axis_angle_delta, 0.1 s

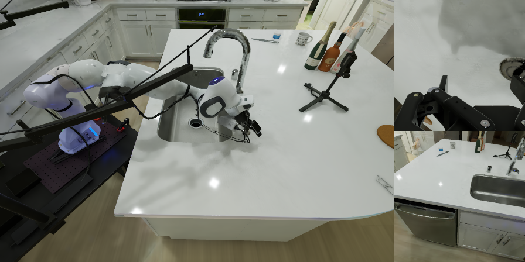R 430 -833 31, 19 -60 -77, 46 75 -47, 88. Camera -209 -915 705, 55 37 -75, 56 -83 0

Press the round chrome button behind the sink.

position: 0.1 2.6 3.0; rotation: -0.25 0.47 0.85 3.8; gripper: 8.8
